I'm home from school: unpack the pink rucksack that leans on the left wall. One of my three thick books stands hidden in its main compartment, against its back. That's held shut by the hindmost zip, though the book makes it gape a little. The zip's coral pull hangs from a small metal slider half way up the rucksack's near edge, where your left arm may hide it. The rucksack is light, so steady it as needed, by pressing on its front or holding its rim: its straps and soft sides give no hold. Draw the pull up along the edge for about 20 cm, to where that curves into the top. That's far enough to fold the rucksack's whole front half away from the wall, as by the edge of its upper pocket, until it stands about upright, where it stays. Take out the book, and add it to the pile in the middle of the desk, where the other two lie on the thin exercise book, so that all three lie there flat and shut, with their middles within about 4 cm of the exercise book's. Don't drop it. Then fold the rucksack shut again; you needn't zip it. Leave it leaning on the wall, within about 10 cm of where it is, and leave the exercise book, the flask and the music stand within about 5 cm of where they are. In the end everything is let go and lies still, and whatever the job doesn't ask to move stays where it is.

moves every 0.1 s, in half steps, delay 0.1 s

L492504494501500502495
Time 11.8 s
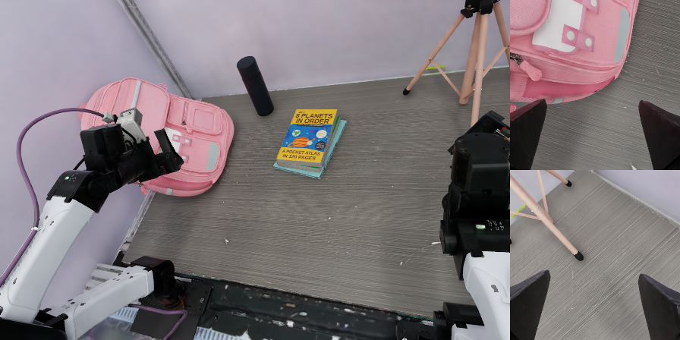C548 R572630339573521565557532425087 L398626377499556583600497504086

L483508490503502503495
L463512479507502504482
L445510471512502507485
L432506471520500507471
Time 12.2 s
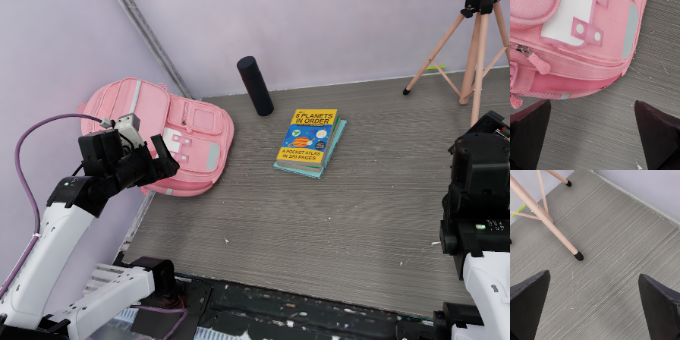C548 R572630339573521565557532425087 L393628375496556583600498506073

L429502476525502508481
L442502485522504506487
L455500494520506507486
L471494501518508505487
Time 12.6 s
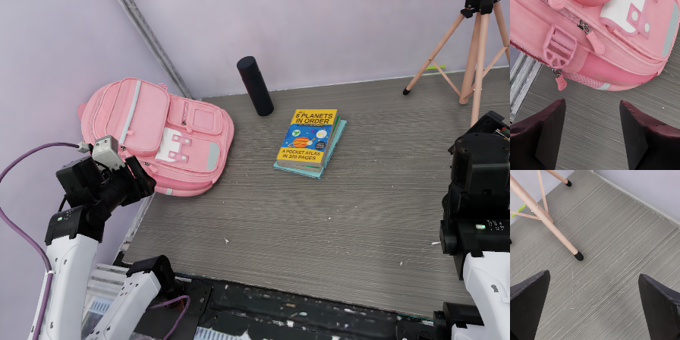C548 R572630339573521565557532425087 L379631369486548587599499516048

L479498506514508507490
L481494507514508507500
L483490507514506507500
L490488509514508505500
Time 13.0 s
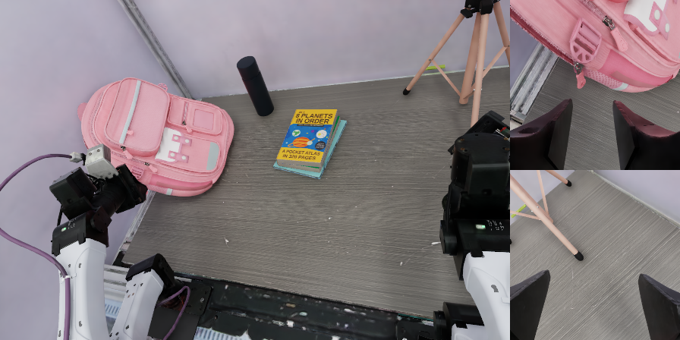C548 R572630339573521565557532425087 L374633367484545588598499518037

L494488508512506505495
L494488508510506506495
L491490506509504504500
L487492506509502504500
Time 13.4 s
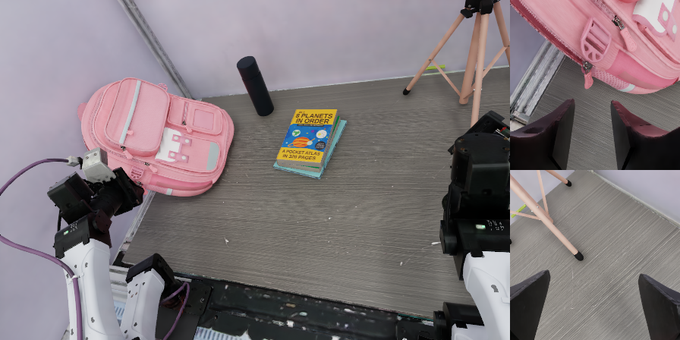C548 R572630339573521565557532425087 L372633367483543589598499519033

L487494506507502504500
L494492508508504506500
L500488508508506506500
L503486510508506506500
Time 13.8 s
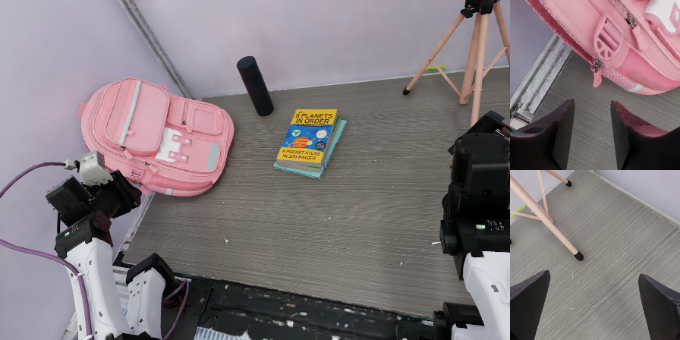C548 R572630339573521565557532425087 L370634366481543588598499522033

L503486510507506504500
L503486510507506504500
L500486508507504504500
L500488508505504505500
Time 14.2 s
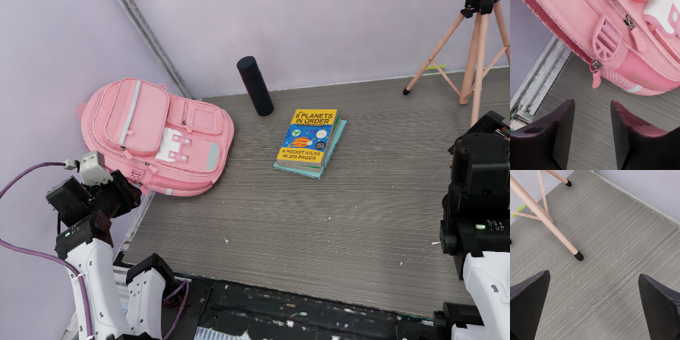C548 R572630339573521565557532425087 L370634366482542589598499521033

L500492506505504503500
L501496504
hold
hold
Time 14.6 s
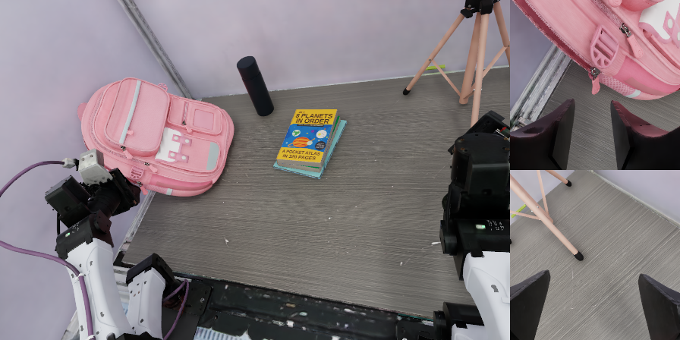C548 R572630339573521565557532425087 L370632367483539590598500519033

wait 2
L497508503496500501500
L496514509495502503500
L495534520488504503500
L491550529484506500500
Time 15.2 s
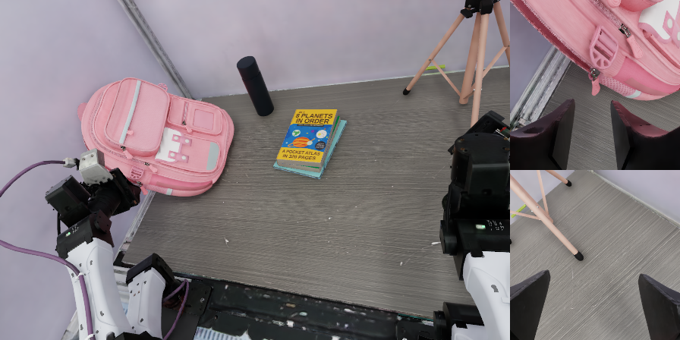C548 R572630339573521565557532425087 L370633368483540590598501518033

L491556536484506500495
L490550538486504502495
L493536535492502502495
L494526533
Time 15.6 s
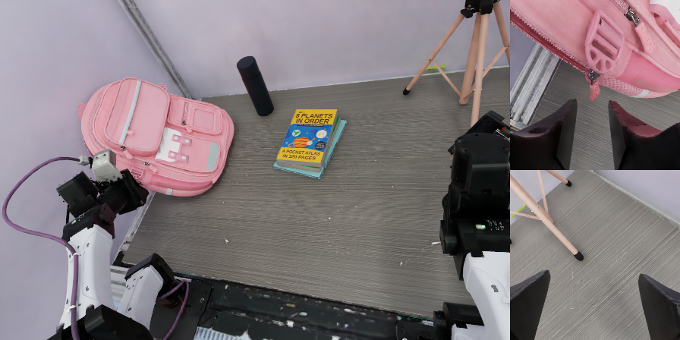C548 R572630339573521565557532425087 L369643372488549586599500514028

L494520522499498502500
L496518516499498502500
L496508509498496501491
L498504507498496501491
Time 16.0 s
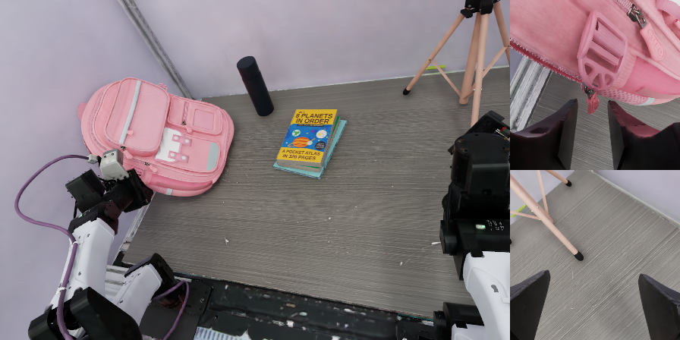C548 R572630339573521565557532425087 L369647376489551585599500513026

L497502503498496501481
L498502501500496500486
L498502501500496500492
hold
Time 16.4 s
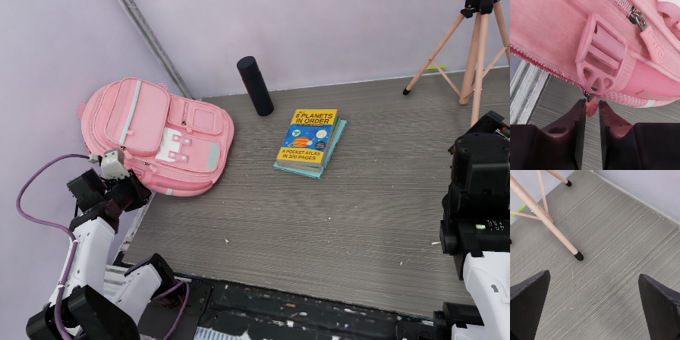C548 R572630339573521565557532425087 L369647376489551585599500513011

hold
hold
L498502501499500502490
hold
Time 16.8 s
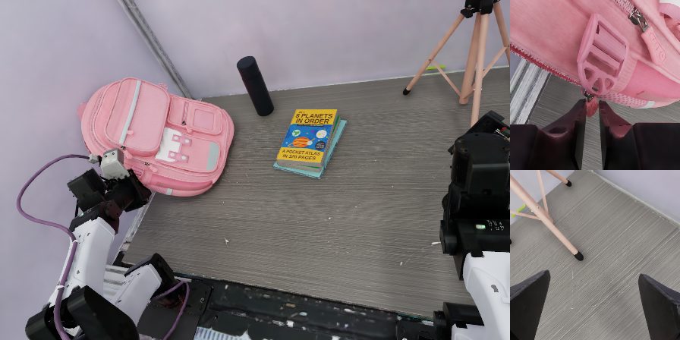C548 R572630339573521565557532425087 L369647376488552585599500514011

L498500501
L498496501
L490490501496504501491
L484482500494504502490
L471468500491504505490
L463454500490504509491
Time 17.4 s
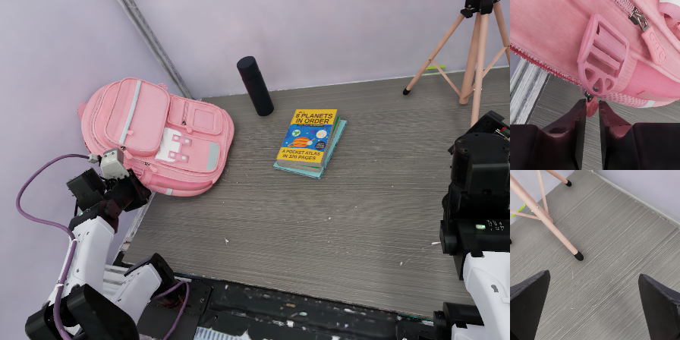C548 R572630339573521565557532425087 L369647376490553584599499513010

L455440502489502513491
L447434502488498518491
L441428503487496522491
L437424505486496525491
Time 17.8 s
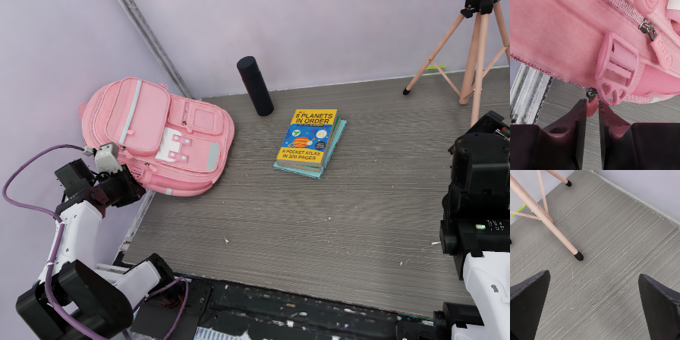C548 R572630339573521565557532425087 L366644377493561579600500509010

L435424505486494525491
L434422507486492526491
L432420510488492526491
L433418512489492528491
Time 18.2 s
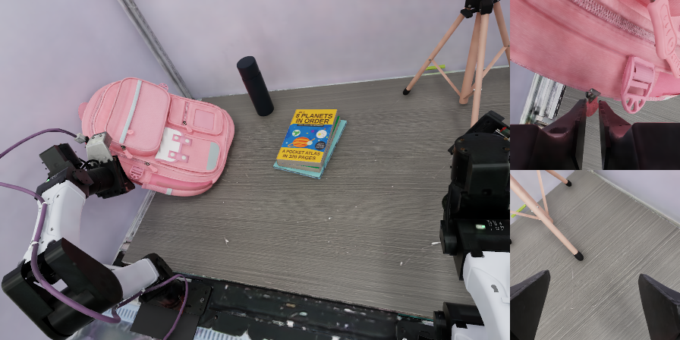C548 R572630339573521565557532425087 L362639377491568573600505507010

L432418516489494528491
L432416518489494528491
L435418522491494527491
L440418524491496527491
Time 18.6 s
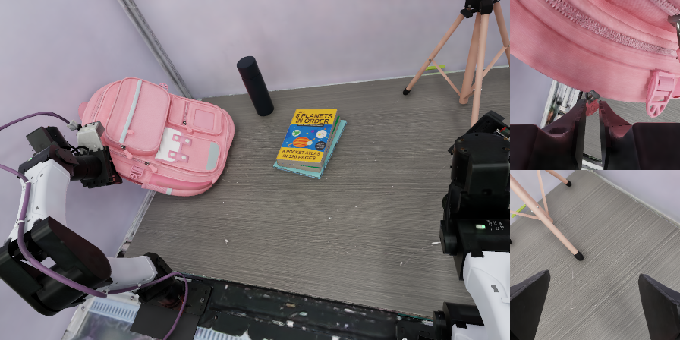C548 R572630339573521565557532425087 L356632379487574566599512506010

L443420526491496527491
L446420529490496525491
L451422532488496526490
L455426533490498523490
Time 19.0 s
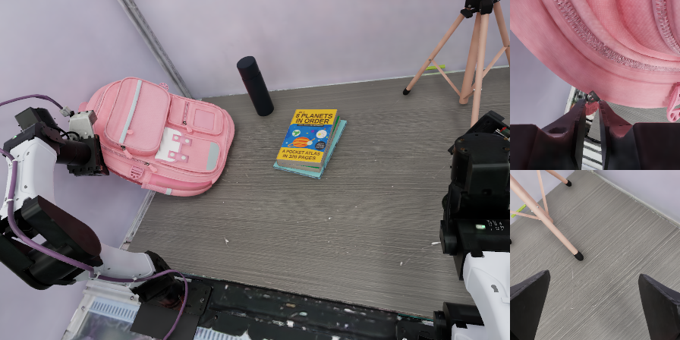C548 R572630339573521565557532425087 L349624383480579557598521505011

L459430534488498524490
L461434533487498522490
L466436534487498520490
L468438535487498520490
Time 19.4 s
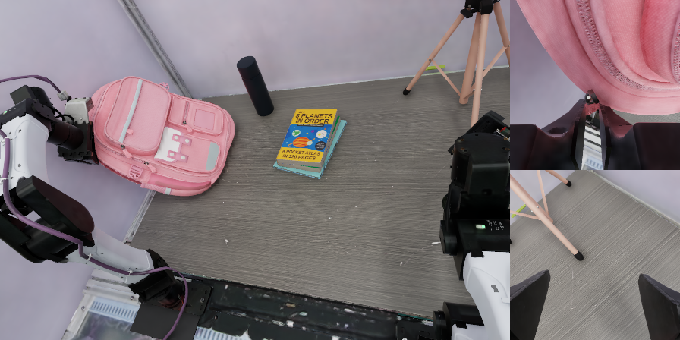C548 R572630339573521565557532425087 L344618389474582550596529502011

L475448530490498517490
L480458524493498514490
L486466518496498509490
L488468516498498509490
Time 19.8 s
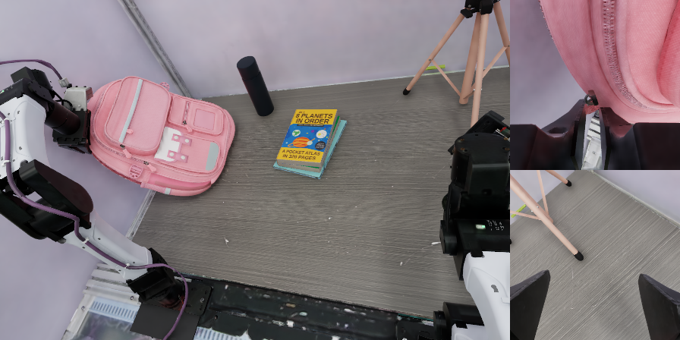C548 R572630339573521565557532425087 L341613395468584545594535500011

L490470515500498506490
L491476513
L493478514
L494480516503500503490
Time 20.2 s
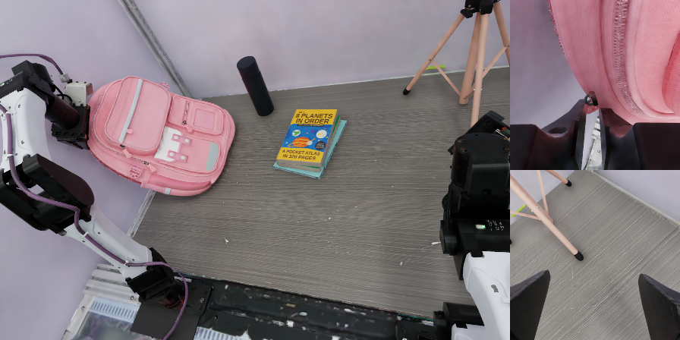C548 R572630339573521565557532425087 L340612398467584543593537499011

L495480512
L498480507
L501480504
L501480502
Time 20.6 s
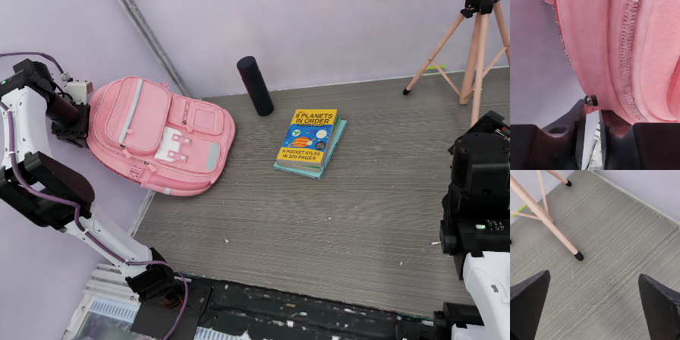C548 R572630339573521565557532425087 L339612399466584543592538499011

L501480502
L501480502
L501482502
L499486502
L496488501
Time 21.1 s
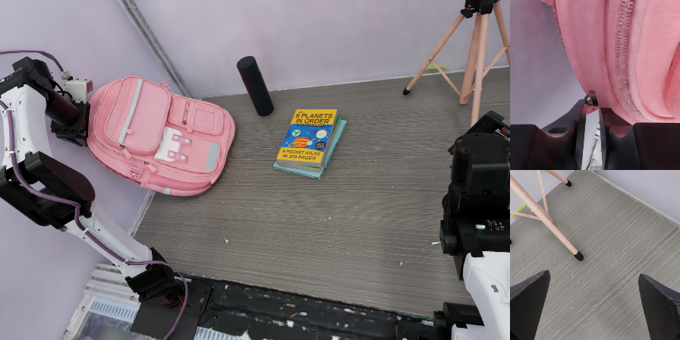C548 R572630339573521565557532425087 L339611399466584543592538498011

L496490501
L494490502
L497492503
L497492503
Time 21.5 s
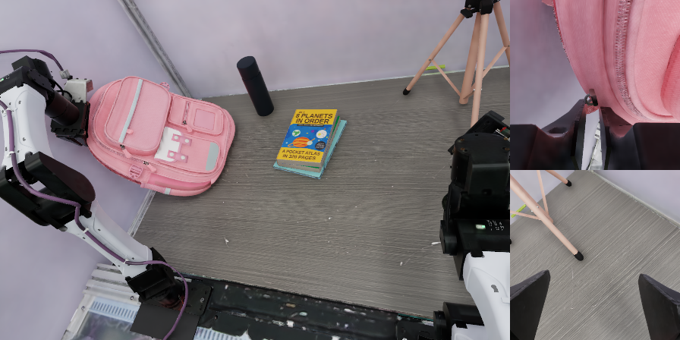C548 R572630339573521565557532425087 L340610399467584543592538498011

L499494502
L497494503
L499494502
L499496502
L499496502
L496496501
L496496501
L498496501
L498496501
L498496501
L498496501
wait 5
L498498499501498502509
L497498497
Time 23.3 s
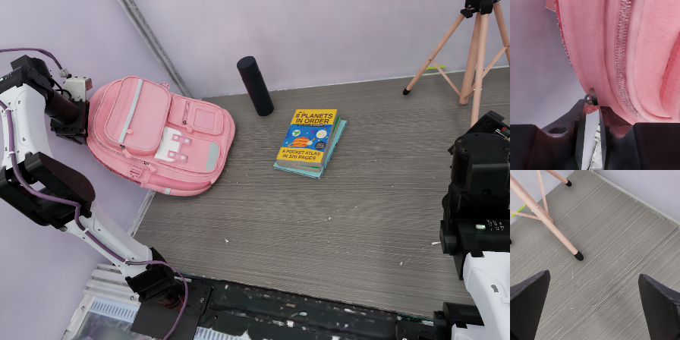C548 R572630339573521565557532425087 L340610400467583544593538498011

L498498494498498501514
L500500485496498499512
L504494476500496492515
L515496463500494484506
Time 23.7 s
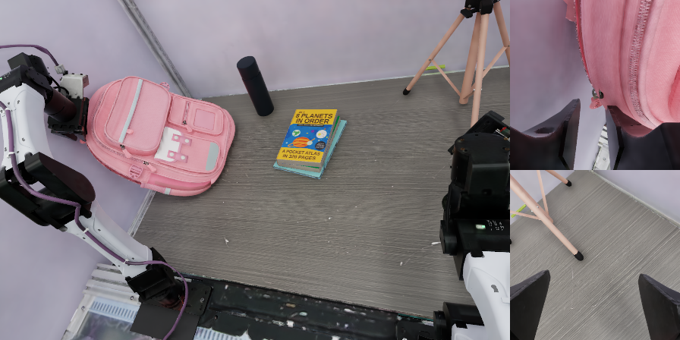C548 R572630339573521565557532425087 L338607402463579548591542501023

L522504451505492474510
L532512448512492466506
L544534441517494456509
L551558437519496449505
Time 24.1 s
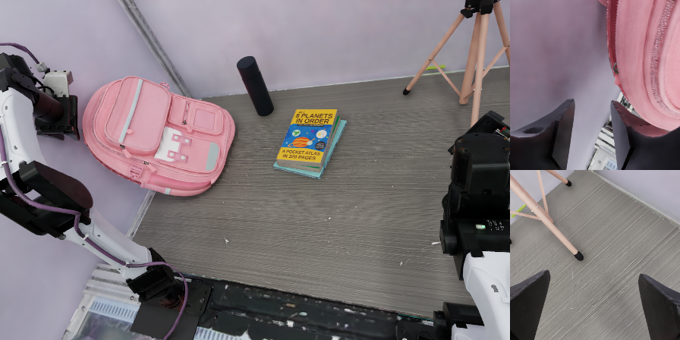C548 R572630339573521565557532425087 L336601397461575554591539511034

L556574439520498445508
L560576447524500442505
L562572452526500441508
L564572454528502441505
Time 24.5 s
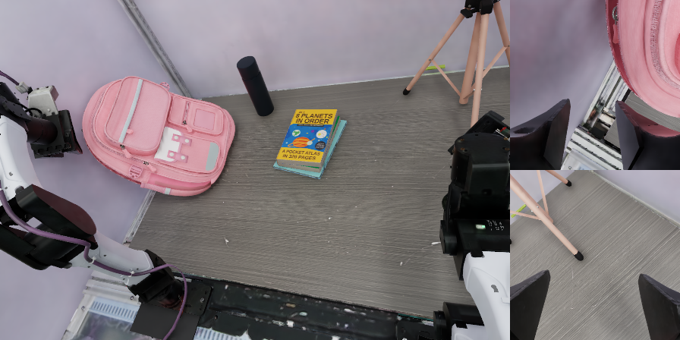C548 R572630339573522565557532425087 L339605386469571563595522522042

L566568460529506440507
L570566467529510440500
L575564480531518438500
L581562493531526438500
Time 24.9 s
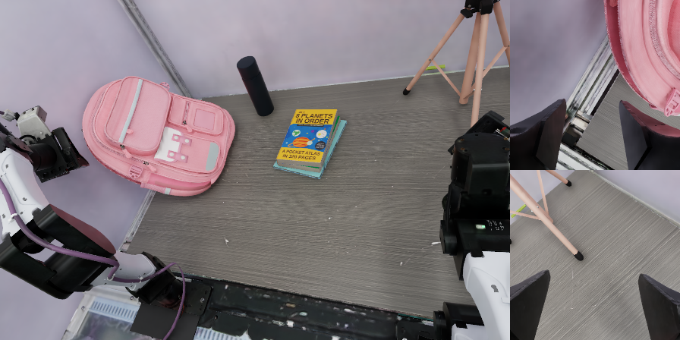C548 R572630339573522565557532425087 L342610377477562575596502528049

L587562499531530438500
L590560503531534438500
L578548504521530447500
L573544501521528449500
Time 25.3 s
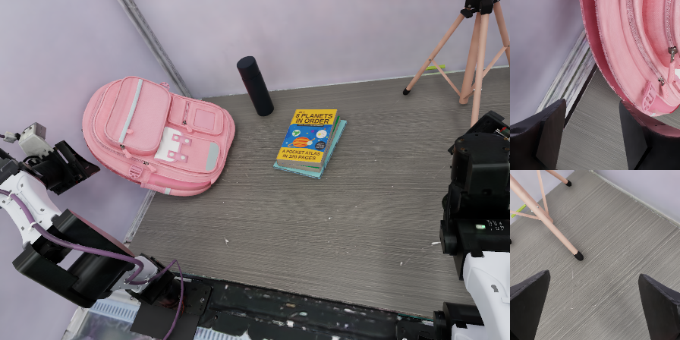C548 R572630339573522565557532425087 L348616376491551586596483520049

L568540500522526451500
L565548495518524452500
L563542495512522453500
L560536500509520456500
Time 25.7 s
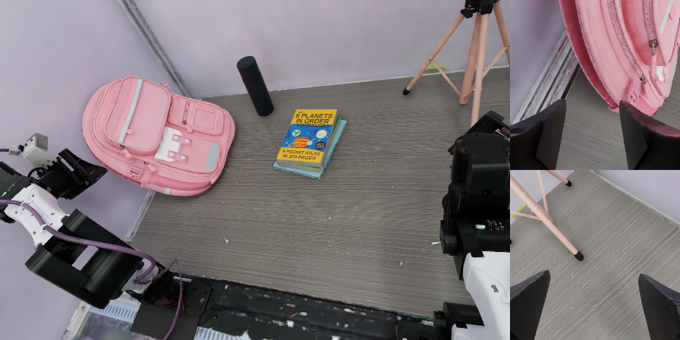C548 R572630339573522565557532425087 L351618376500542591595473513049

L560540498505518455500
L557544495503516456500
L555542498499516459500
L553540498495516460500
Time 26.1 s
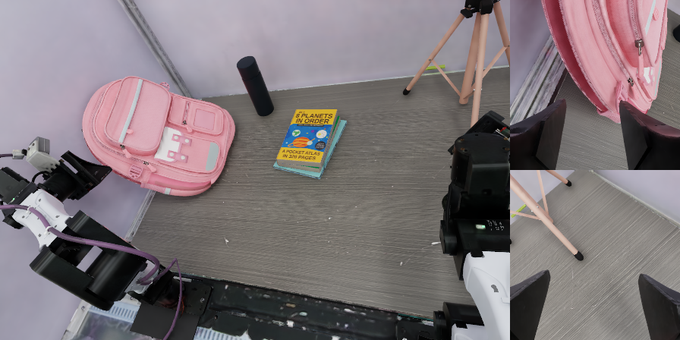C548 R572630339573522565557532425087 L355619377506535594594466506049

L551538497494514462500
L546540494493514465500
L546542494491514465500
L546540494491514467500
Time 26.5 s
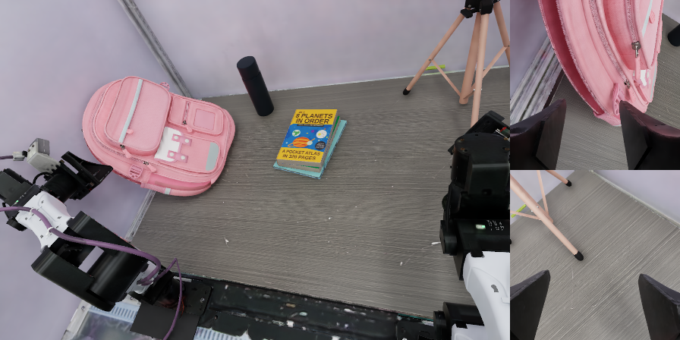C548 R572630339573522565557532425087 L355619377507533594593464506049

L545540492489514468500
L545542492489514468500
L544538492490512470500
L535532493490510472500
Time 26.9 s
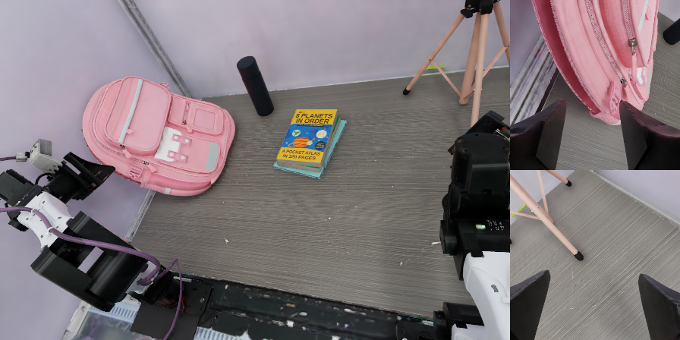C548 R572630339573522565557532425087 L356620377509532594592462504049

L525522493492506479500
L515512494494504487500
L507506496496502493500
L503502497
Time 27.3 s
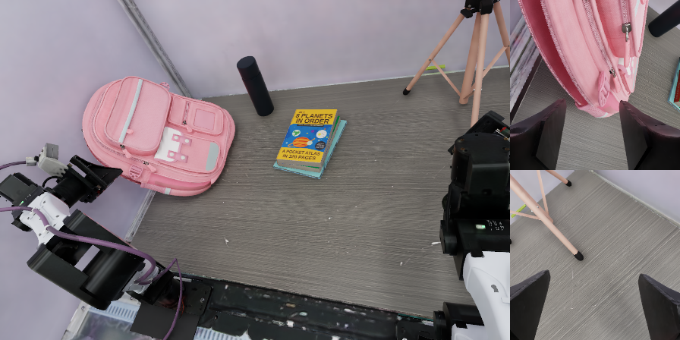C548 R572630339573522565557532425087 L361624376517534592587452502049

hold
L496496501
L494494502
L494494502
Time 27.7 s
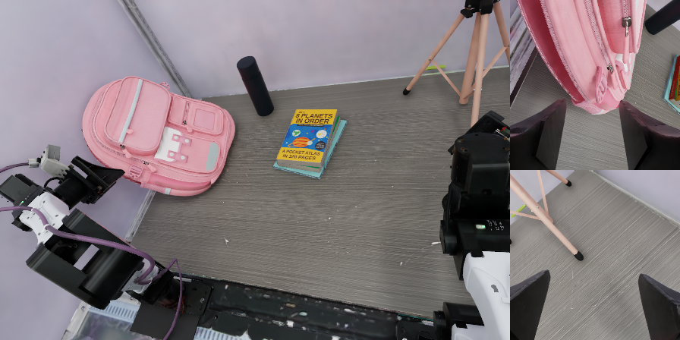C548 R572630339573522565557532425087 L361625376519535592586449502049

L494494502
L494494502
L494494502
L494494502
L494494502
L496496501
L496498501
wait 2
L492496510503496503500
L487494520504496507500
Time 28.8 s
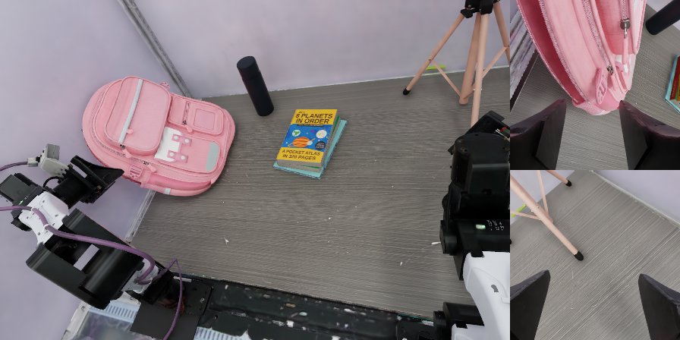C548 R572630339573522565557532425087 L361624376518535592587450502049

L490498532503496505500
L494504541
L497512542
L494518539499494496500
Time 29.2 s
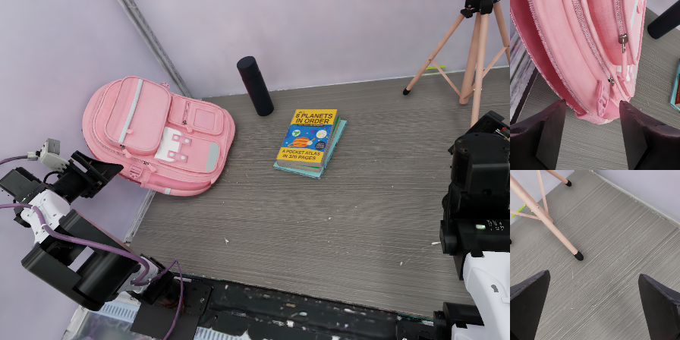C548 R572630339573522565557532425087 L361623380518533593589454499049

L495520535497492497500
L496522532497492495500
L503524528494492493500
L507526525494494491500
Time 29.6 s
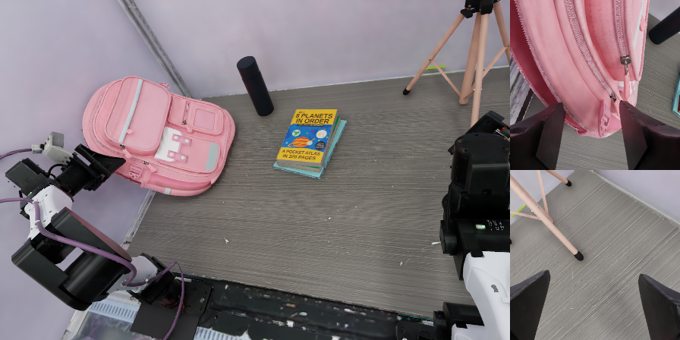C548 R572630339573522565557532425087 L360623386518533593589454499049

L506526515494494491500
L509520512494494491500
L515512510494494493500
L519508509495496495500
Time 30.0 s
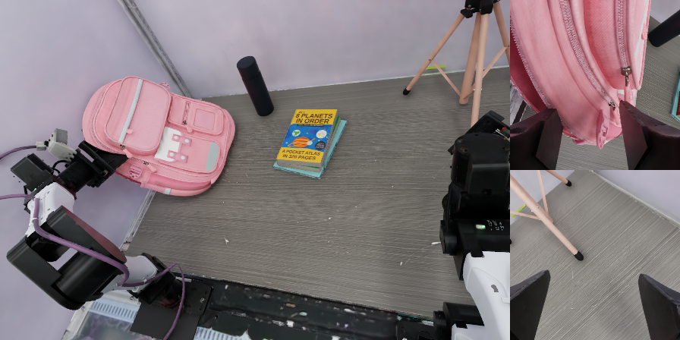C548 R572630339573522565557532425087 L361624388518534592588453500049

L520504507
L518502504
L517500502
L516498500
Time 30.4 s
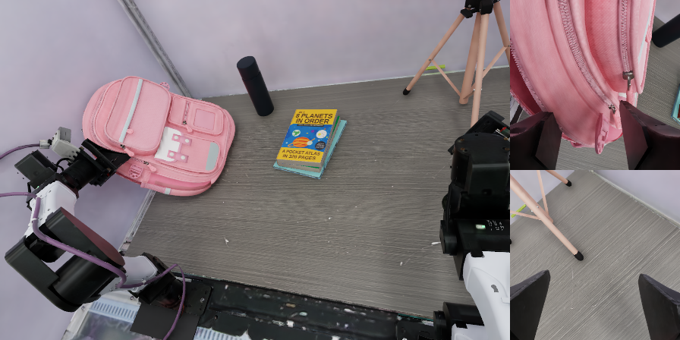C548 R572630339573522565557532425087 L362625390516536592588453503049

L516498500
L516498500
L516498500
L512500499
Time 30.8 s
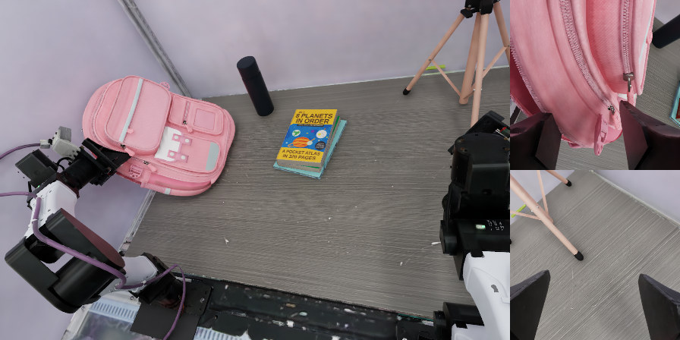C548 R572630339573522565557532425087 L363624390516536592588452503050

L506504498
L502506499
L502506499
L501506498
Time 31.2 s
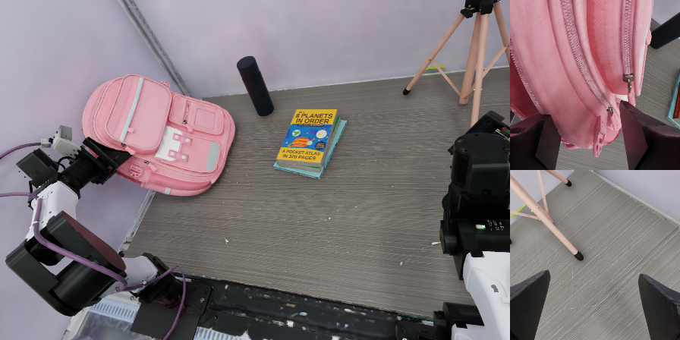C548 R572630339573522565557532425087 L364624390516535592588452503050

L501506498
L501504498
hold
hold
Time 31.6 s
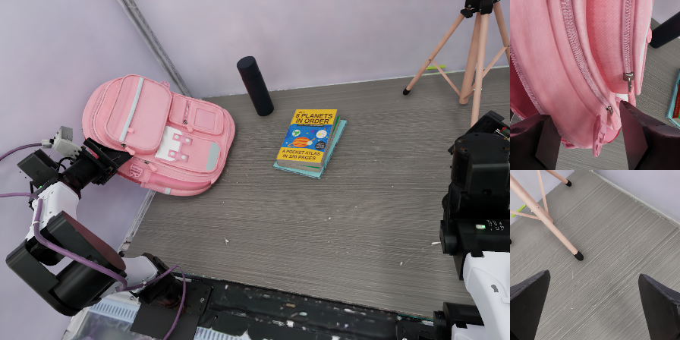C548 R572630339573522565557532425087 L364624390517535592587451503050

hold
L506498498
L512498497498500499500
L531484494495504505500
L551472488494506510500
L572454483496510522500
L577438477500510531500
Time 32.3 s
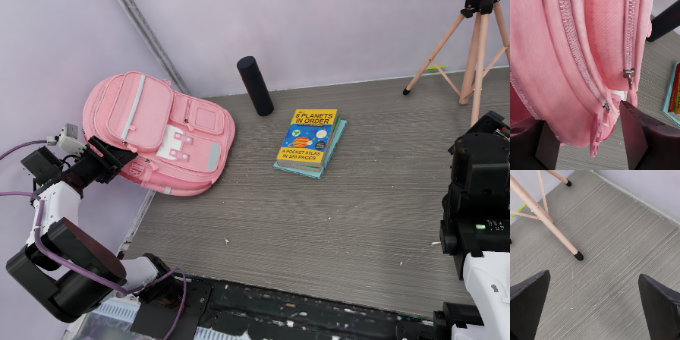C548 R572630339573522565557532425087 L370623389521537591588452500050

L572438476502510539500
L564446477503506541500
L539462483501500535500
L536468486503498534500
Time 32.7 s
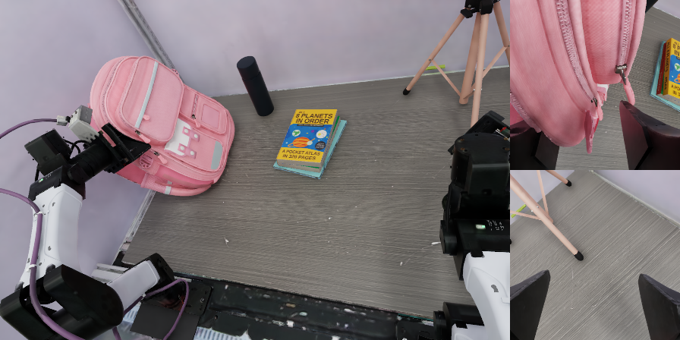C548 R572630339573522565557532425087 L385616385527537589592463488050

L536470486503496534500
L532472489504496532500
L536470486507496533500
L534472489507496533500
